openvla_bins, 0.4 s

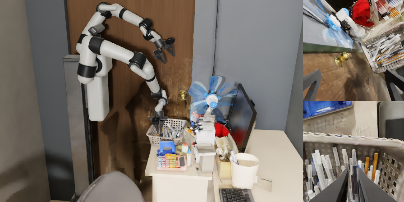R 47 186 1900, 4 98 19, -98 0 21, 14. L 108 -259 1923, 56 80 21, -60 57 -56, 89. Camera 909, 0 -94 -34

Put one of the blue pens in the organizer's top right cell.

128 138 129 124 121 128 39 128 128 128 128 128 128 253
